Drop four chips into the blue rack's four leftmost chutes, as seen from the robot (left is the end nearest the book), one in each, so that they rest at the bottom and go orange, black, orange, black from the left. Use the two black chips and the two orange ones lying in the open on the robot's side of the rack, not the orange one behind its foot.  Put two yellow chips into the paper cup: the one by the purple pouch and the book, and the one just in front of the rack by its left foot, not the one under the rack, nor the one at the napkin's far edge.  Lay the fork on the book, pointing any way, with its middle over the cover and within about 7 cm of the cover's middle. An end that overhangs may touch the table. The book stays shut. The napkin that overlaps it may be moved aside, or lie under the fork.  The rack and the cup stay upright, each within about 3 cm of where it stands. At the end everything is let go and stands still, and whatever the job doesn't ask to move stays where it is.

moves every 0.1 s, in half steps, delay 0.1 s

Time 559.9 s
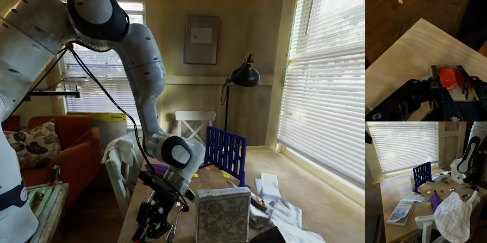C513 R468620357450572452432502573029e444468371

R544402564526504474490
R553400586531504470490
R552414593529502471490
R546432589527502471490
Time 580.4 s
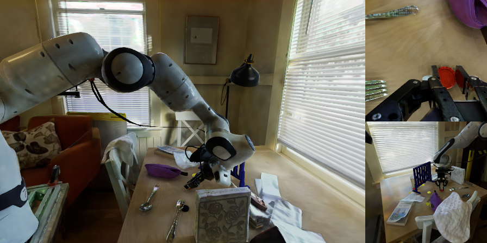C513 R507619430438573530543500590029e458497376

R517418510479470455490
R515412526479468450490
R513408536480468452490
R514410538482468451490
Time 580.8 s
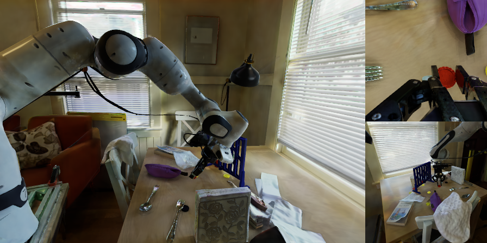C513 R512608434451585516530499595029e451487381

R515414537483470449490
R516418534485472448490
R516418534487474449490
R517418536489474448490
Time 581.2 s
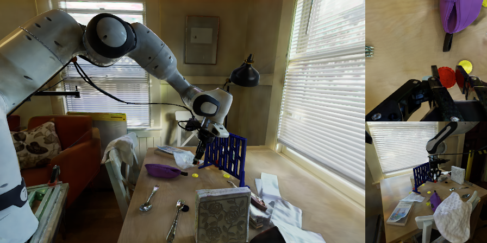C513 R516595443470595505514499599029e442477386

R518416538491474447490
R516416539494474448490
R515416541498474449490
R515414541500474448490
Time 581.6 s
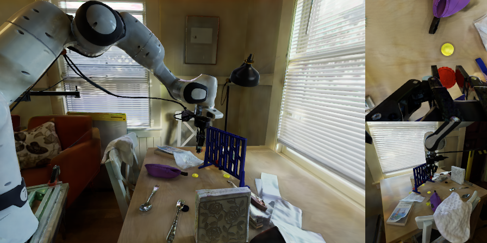C513 R520584451494600500499500600029e433469389

R516414543503474449490
R514412544504474448490
R513412547507472449490
R511412547508472451490
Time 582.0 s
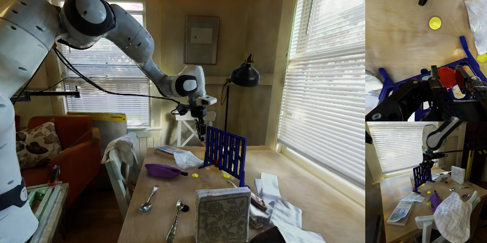C513 R525573460518598503484500599029e426464389

R507412549510472452490
R512412554513472453490
R514412559515472453490
R517428556518472454490
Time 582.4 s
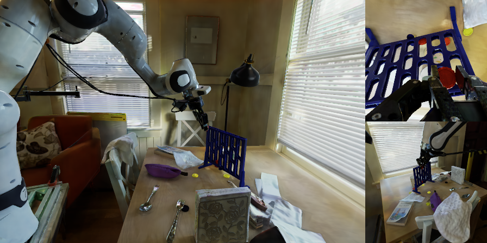C513 R530561468540591512470501595029e421460388

R518446553518470456490
R518476542519474462490
R516498532515476468490
R516510528513480473490
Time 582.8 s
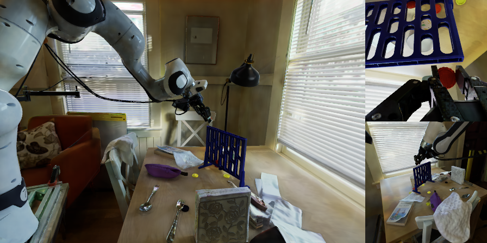C513 R535553475555579525459500591029e420460389

R512514528509482479490
R504514524506486484490
R496510521504488490490
R495508519503490492490
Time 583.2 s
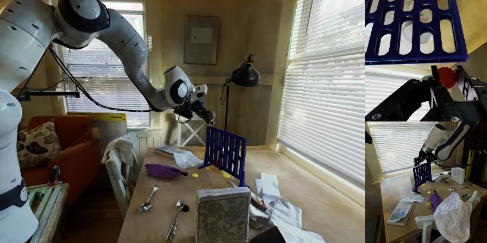C513 R538557476560574531454500589029e422463391

R492508518503490492490
R494508518503490492490
R494506518501492493490
R494502516502492495490
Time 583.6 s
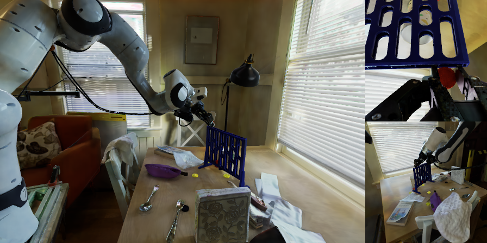C513 R538559477561572532453500589029e423464393

R492496516502492495490
R492492518502492495490
R492492518502492495490
R492492518502492495490
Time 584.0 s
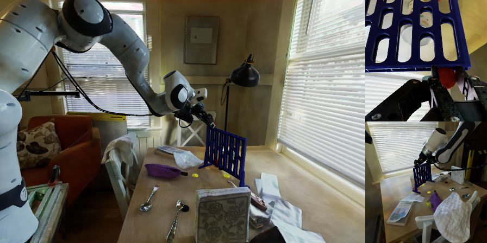C513 R539560477561572532453500588029e423465393

R491494515503494497490
R493498509
R494500507
R494502502
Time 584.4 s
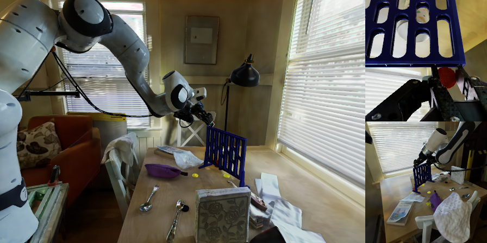C513 R538559479562571535450501587029e423465393

hold
hold
hold
hold
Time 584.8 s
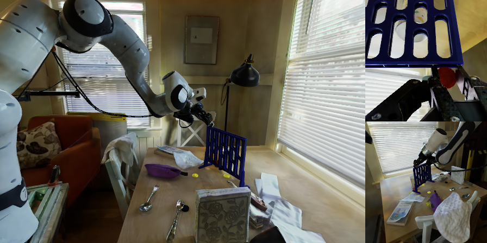C513 R538559479562570535450500587029e423465393

hold
hold
R495496498
R494494496
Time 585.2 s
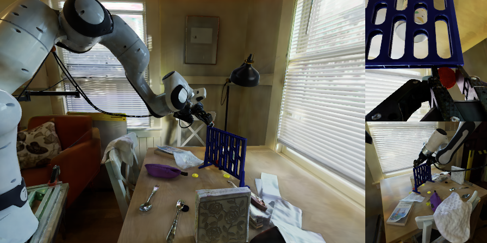C513 R538559479562570535450500587029e423465393

R494494496
R494494496
R494494496
R494494496
R494494496
R495494498
R495496498
R497498499
hold
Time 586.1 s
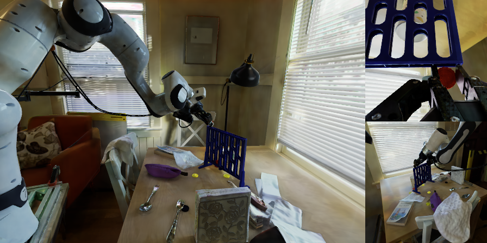C513 R537559479561570536450499587029e423465393

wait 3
R504506500
R505512502
R505512502
R507512501
R508510503
R508510503
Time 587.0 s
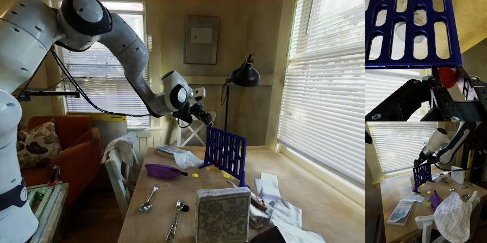C513 R537559478561571535450499587029e423464393

R508510503
R508510503
R508508503
R508506503
R508506503
R506500504
R503494503
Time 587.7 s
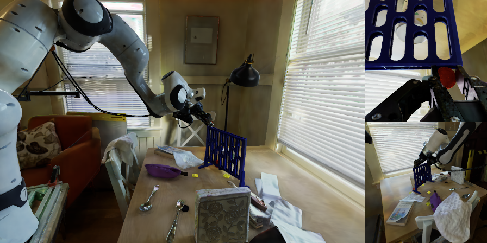C513 R537559479561571535450500587029e423465393

R501492502
R501488502
R501486502
R501488502
R501488502
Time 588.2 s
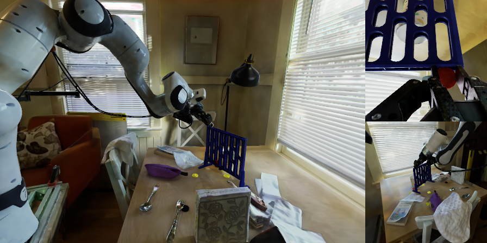C513 R537560479561571535450500587029e423465393

R500490500
R497492499
R497494497
R497496497
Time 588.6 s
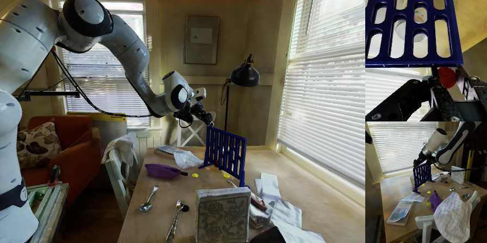C513 R538559479562570535450500587029e423465393

R497496497
R494496496
R491498495
R491500495
R491502495
R491504495
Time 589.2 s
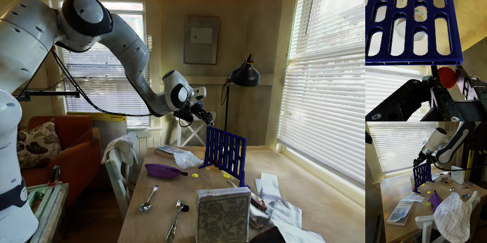C513 R538558479562570535450500587029e423465393

R491504495
R493504494
R494502496
R497500499
hold
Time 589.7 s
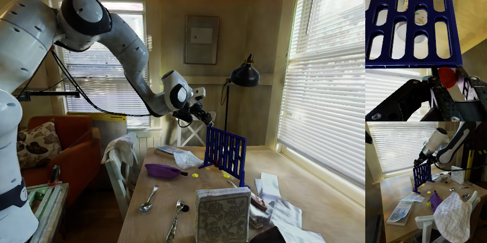C513 R537559478561571535450500587029e422464393

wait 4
R503500503
R506500504
R506500504
R504500505
R504500505
R504500505
R504500505
R504500505
R504500505
R504500505
R503500503
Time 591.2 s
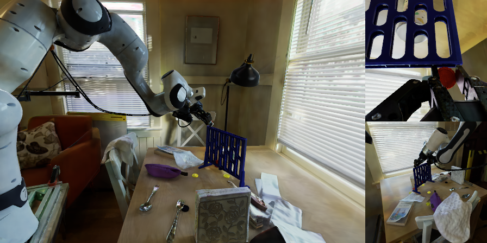C513 R537558478561571535451500587029e422464393

R503502503
R503504501
R503504501
R505510502
R505514502
R505512502
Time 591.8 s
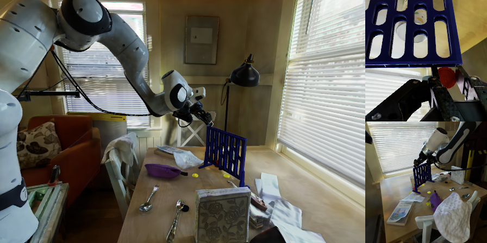C513 R537559479561571535451500587029e422464393

R503508503
R503504503
hold
hold
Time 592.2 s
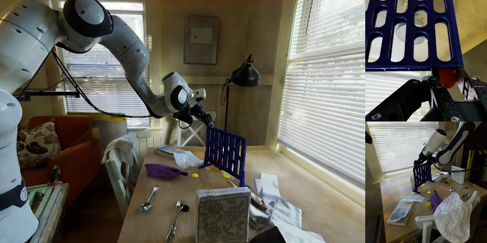C513 R537560479561571535451500587029e423465393

hold
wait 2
R500500500498500501519
R500500500498500501519
R500500500498500501519
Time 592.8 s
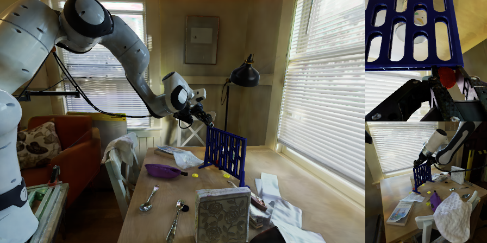C513 R538560479561571535451500587032e423465393

R499502498498500501513
hold
hold
hold
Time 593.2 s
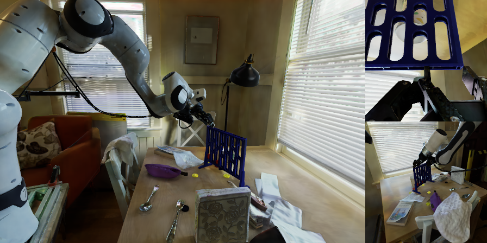C513 R538560479561571535450500587048e423466393

hold
hold
hold
hold
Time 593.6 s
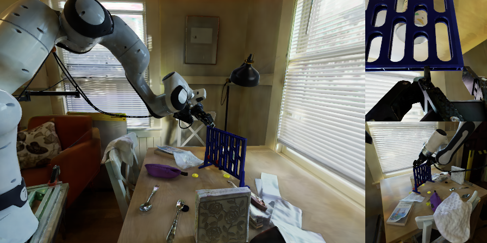C513 R538560479561571535450500587048e423466393

hold
R486490493499494503500
R474480485496490506500
R459472474492478512500
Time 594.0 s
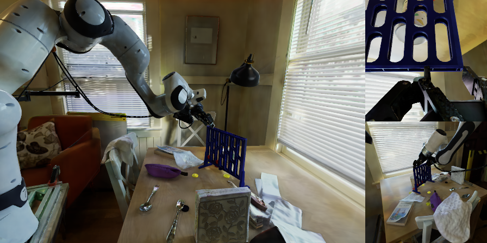C513 R537561479561571535449500586048e424465392

R444464460488470518500
R443468446483462522500
R447476435479458522500
R458496424478456520500
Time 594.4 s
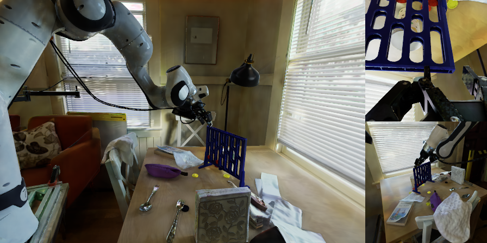C513 R533558477548579539438500578048e430460381

R468518422476456521500
R474536422475456519500
R484544424475456519500
R490544428475456517500
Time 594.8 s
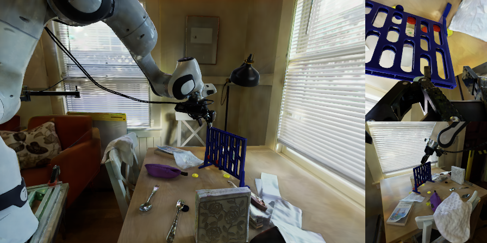C513 R529559466530588537422501562048e434457368

R496546434474458515500
R503546440474458515500
R508548442473458513500
R513548443472458512500
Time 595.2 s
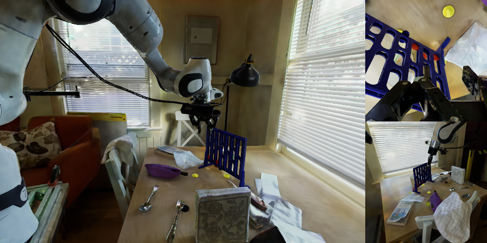C513 R527564456516594530411501545048e437457363

R516548439471458508500
R519550436469458504500
R522550432468458502500
R525550429465458499500
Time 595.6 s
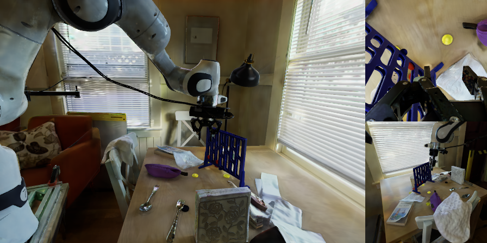C513 R527571446502598518402499520048e442461362

R526550426464460498500
R527550424464460496500
R528550426463458494500
R526550426463458489500
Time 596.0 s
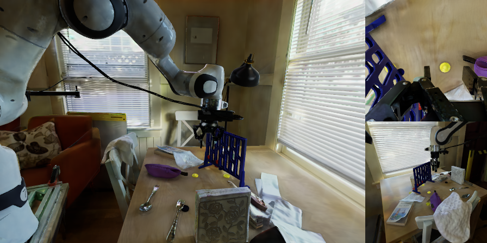C513 R528577436498600504400498498048e445465363

R526550428462458488500
R524548427464458487500
R523546425463458485500
R521544422463458483500
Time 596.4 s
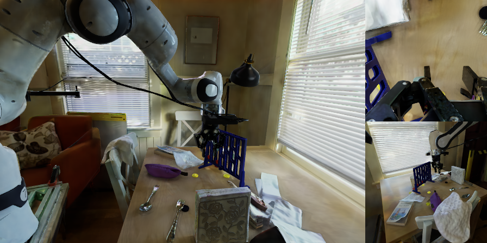C513 R529584427502599488403499476048e446467365

R519544421464456482500
R517544421466456480500
R516542424468456476500
R515544422470456476500
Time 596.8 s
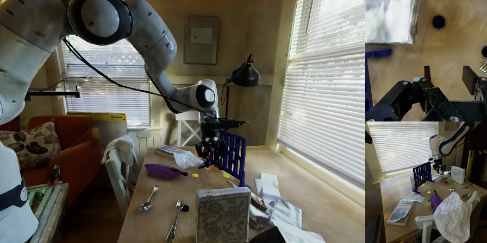C513 R531590417512596473410498456048e446468366

R512544419472456475500
R512542419476456473500
R510540420478456472500
R508536430480456472500
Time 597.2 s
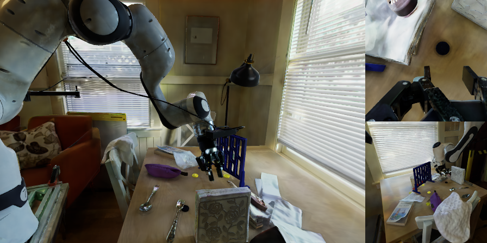C513 R534598406527589464423498437048e446468367

R503534440481456471500
R498530460485458469500
R496528474487458469500
R496532486491466473500
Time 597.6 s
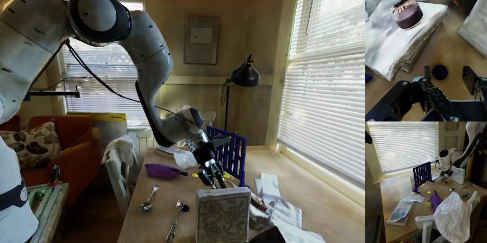C513 R537604397544581462437498422048e446468369

R496538495495472478500
R498540501500478485500
R501540502502484488500
R498530501505490491500
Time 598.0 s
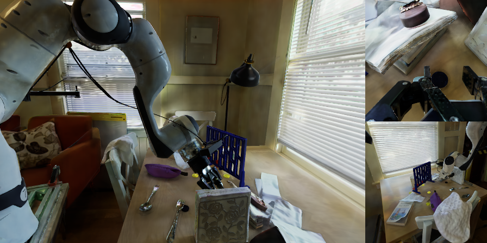C513 R538609394559572465451498413048e446470372

R499526503506494493500
R500524506507496495500
R502526506507496497500
R504528505509496496500
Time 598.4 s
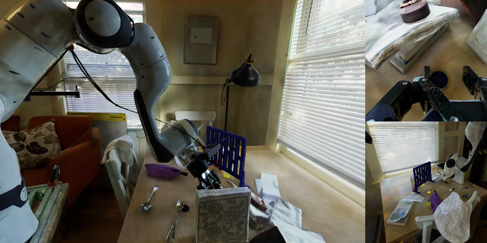C513 R538612394561571465453497412048e447472373

R504530505509496496500
R502528506509496496500
R500524506507498497500
R499518507507498497500
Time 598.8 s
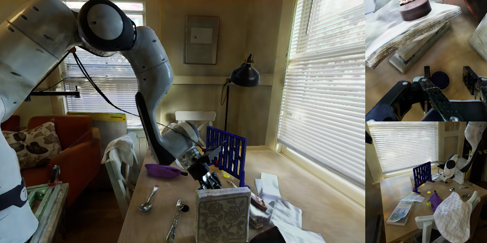C513 R539614393562571466454498411048e448473373

R499514507507498497500
R497512508507498497500
R497510508507498497500
R496510506507498497500
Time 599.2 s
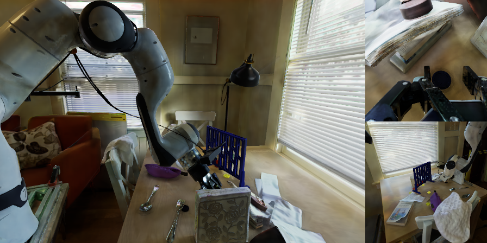C513 R539615394562571467454498411048e448474374

R497508503506500498500
R498504501
hold
hold
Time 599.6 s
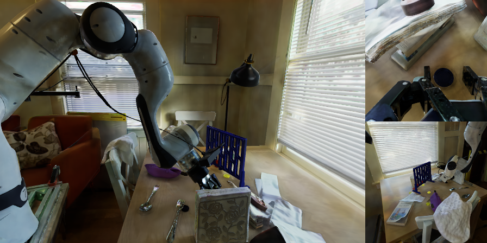C513 R539616394563571469455501411048e448475375

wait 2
R501506497
R503514497
R505520496
R505524496
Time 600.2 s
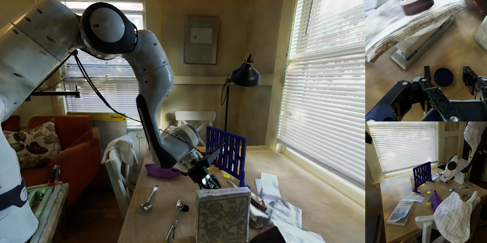C513 R539616394563571469455501411048e448475375

R507526497
R510526498
R509520501
R509516501
